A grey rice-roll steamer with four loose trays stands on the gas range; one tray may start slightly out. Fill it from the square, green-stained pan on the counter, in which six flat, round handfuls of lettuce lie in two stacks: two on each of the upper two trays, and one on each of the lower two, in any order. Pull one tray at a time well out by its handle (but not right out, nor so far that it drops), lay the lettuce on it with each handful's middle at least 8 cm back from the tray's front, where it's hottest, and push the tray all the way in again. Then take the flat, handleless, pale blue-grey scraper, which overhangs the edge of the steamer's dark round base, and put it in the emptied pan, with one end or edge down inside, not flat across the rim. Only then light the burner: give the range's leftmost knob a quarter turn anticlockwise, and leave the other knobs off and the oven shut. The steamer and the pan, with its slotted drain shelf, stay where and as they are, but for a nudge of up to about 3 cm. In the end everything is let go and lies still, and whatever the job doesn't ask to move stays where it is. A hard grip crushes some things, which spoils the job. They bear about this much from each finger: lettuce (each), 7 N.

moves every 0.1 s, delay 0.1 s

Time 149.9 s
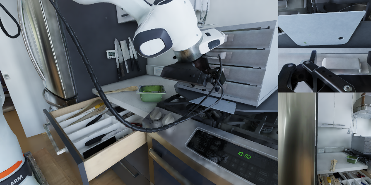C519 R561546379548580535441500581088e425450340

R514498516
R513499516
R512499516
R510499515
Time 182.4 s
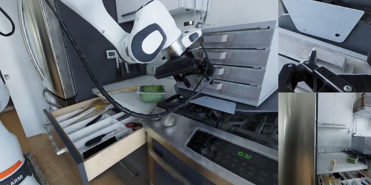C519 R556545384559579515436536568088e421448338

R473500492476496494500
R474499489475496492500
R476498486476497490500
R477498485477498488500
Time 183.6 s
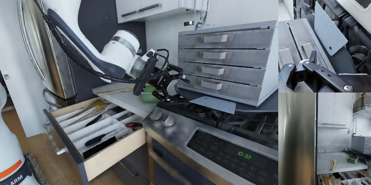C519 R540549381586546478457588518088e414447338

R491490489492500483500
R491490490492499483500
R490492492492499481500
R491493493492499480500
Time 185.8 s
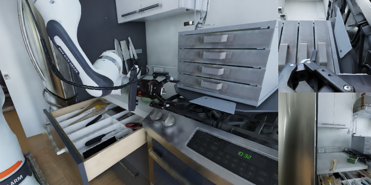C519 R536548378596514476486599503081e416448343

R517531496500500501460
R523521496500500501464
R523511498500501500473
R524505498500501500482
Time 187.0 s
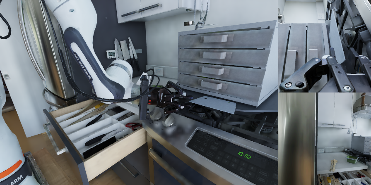C519 R545554374596512475488599503030e425452347

R511507502
R509507502
R508507502
R508507502
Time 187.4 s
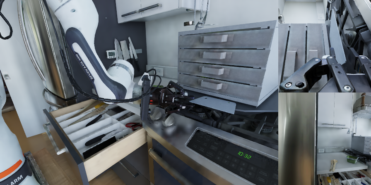C519 R546554374596512475488599503030e426452347

R508507502
R507505502
R505504501
R503502501
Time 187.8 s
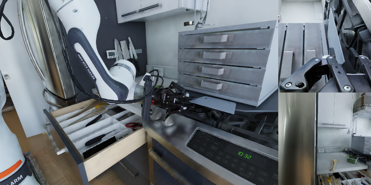C519 R548556374596514475486599504030e427452348

hold
hold
hold
hold
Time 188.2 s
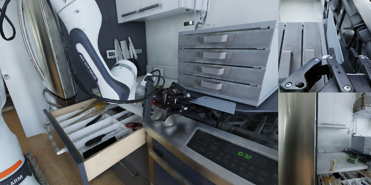C519 R548556375596515475486599503030e427453348

hold
R499499499500500500470
R499499499500500500470
R499499499500500500472
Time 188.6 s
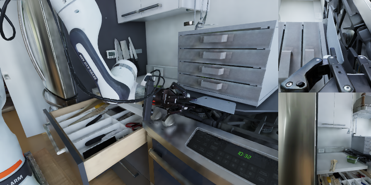C519 R548556375596515475486599503023e427453348

R498499500501500500482
R497493498501500500491
R495488497500500500495
R482478488500500500495
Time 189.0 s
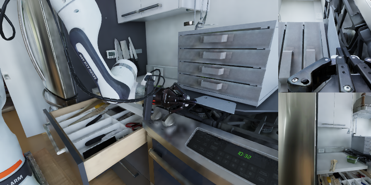C519 R549555375596514475486599503005e426452347

R469470478500500500495
R469476478
R475480483
R483486489
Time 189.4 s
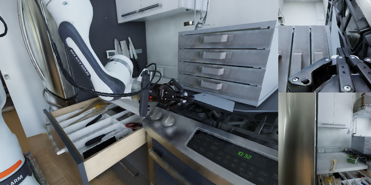C519 R545550371596514475486599503004e421449344

R489492494
R492496495
R494497496
R495497497
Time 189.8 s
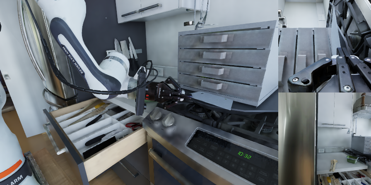C519 R542548370596514476486599503004e418448341

R496496498
R497497498
R498498499
hold
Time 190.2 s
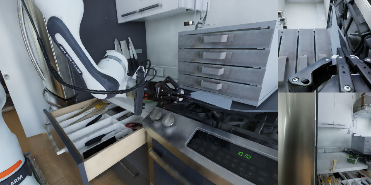C519 R541547369596514476486599503004e416447340

hold
hold
hold
hold
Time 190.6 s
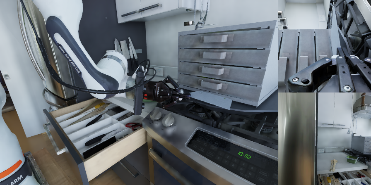C519 R541547369596514475486599503004e416447340

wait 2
R489500510501497501497
R476499519502494502497
R465498526503491503497
R458495528504490503497
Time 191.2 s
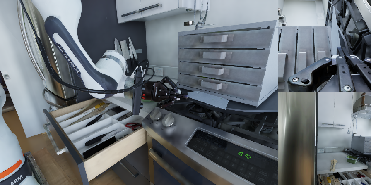C519 R538548372596516478485599503004e414447340

R456493527504490503497
R455493526504490503497
R455493525504490503497
R456493526504490503497
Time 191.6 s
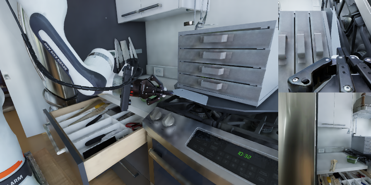C519 R525547383597520491480598504004e406445335

R457493526504490503497
R459493528503490503497
R460493529503489503497
R461494530503489503497
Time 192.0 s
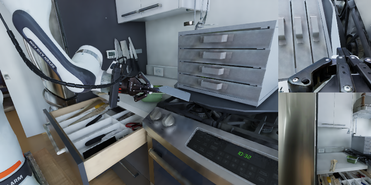C519 R513546393597524502476597505004e398444331

R464494532503489503497
R467494534503489503497
R469494536502489504497
R472494539502490504497
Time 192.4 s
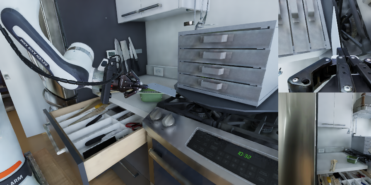C519 R502545404595528514471596505004e394444327

R475495541502490504497
R478494544502490504497
R483495548501490504497
R487495550501490504497
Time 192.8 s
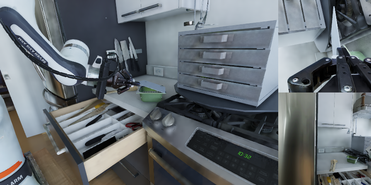C519 R495544414592531523467594503004e393444326

R490497552501490505497
R494501554501490505497
R498503556500490505497
R501505558500490505497
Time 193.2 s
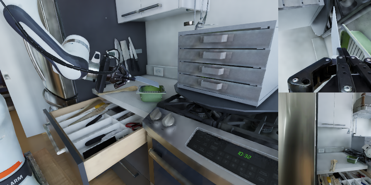C519 R490542429587535534463593501004e395444329

R504515557500490505497
R506524554499490504497
R507530550500491504497
R507527538500493504497
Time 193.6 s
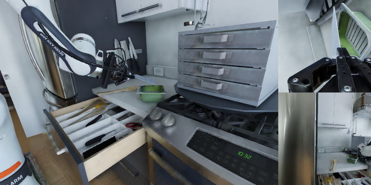C519 R490544442583538541460592497004e400445336

R507529528501496503497
R507528520501497502497
R507527516502498502497
R507525513
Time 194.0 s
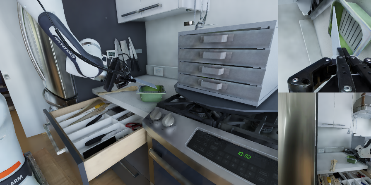C519 R490551447580541544458590494004e406446342

R507521512
R507517511
R507515511
R506513511
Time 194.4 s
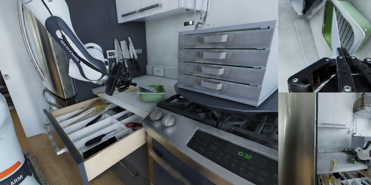C519 R491556448580542544456590494004e408447346

R506513510
R506513510
R505510510
R505508509
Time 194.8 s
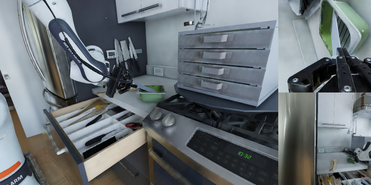C519 R491559448580542544456590494004e410448348

R504505509503500499497
R504504509503500499497
R504503508503500499497
R504503508
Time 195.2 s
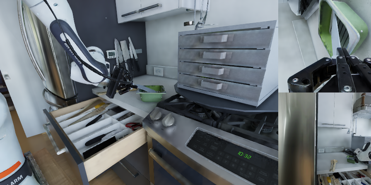C519 R492559449580541544457590495004e411448349

R503504507
R502504505
R502502503
hold
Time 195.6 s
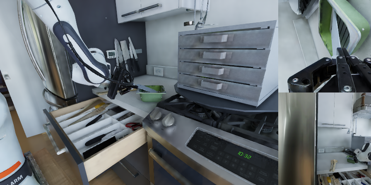C519 R492560450580540545457590496004e412449350

hold
R500498499
R500499498
R499499498
R499499498
R499499498
R499499498
R499499498
R499499498
R499499498
R499499498
R499499498
R499499498
R499499498
R499499498
hold
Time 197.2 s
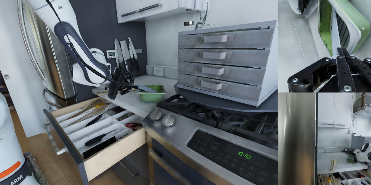C519 R493560451580540545457590496004e412449351

hold
hold
hold
hold
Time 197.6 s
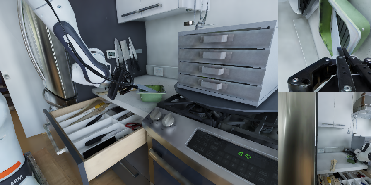C519 R492560450580540545457590496004e412449350

hold
R500500500499500500514
R500500500499500500513
R496500498499500500512
R491500495
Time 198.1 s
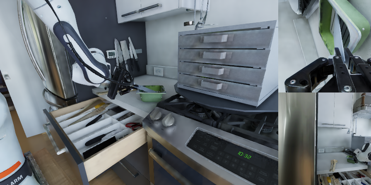C519 R492560450580540545457590496017e412449350

R487505493
R485509491
R481508488
R479506486
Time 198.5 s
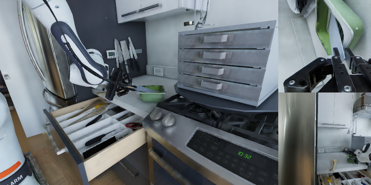C519 R488562448579541545457590494017e410448349

R478499486
R480493487
R483489488
R487489490
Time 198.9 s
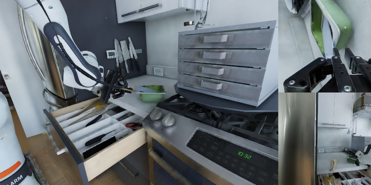C519 R482563445579541545457590494017e407447347

R489490491
R491492492
R492493493
R492493494
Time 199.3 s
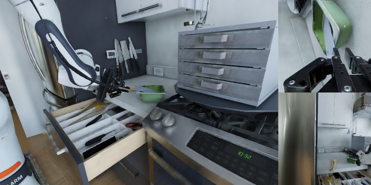C519 R479560443579540545457590495017e404446343

R492494494
R494495496
R496496497
R498497498
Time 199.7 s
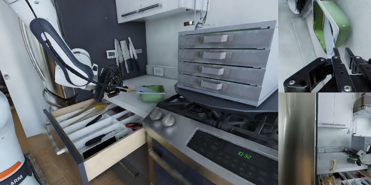C519 R478559442579540545457590496017e403446342

R499498499
hold
hold
hold
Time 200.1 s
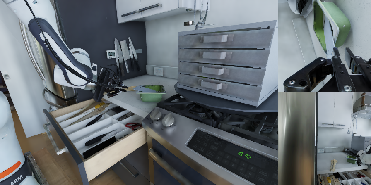C519 R477559442580540545457590496017e402446341

hold
hold
hold
hold
